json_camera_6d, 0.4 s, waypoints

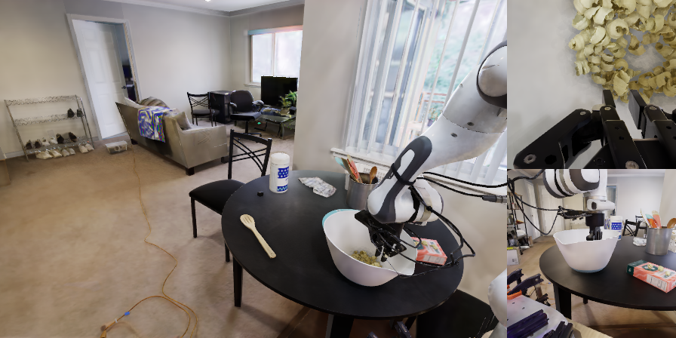R 448 304 858, 0 91 41, -39 -37 84, 21. Camera 706, 1 -91 -41
{"arm": {"position": [0.448, 0.304, 0.858], "rotation": [-0.921, 0.160, -0.355, -0.389, -0.374, 0.842], "gripper": 0.021}}

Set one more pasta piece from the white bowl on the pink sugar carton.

{"arm": {"position": [0.443, 0.330, 0.877], "rotation": [-0.936, 0.145, -0.320, -0.352, -0.379, 0.856], "gripper": 0.021}}
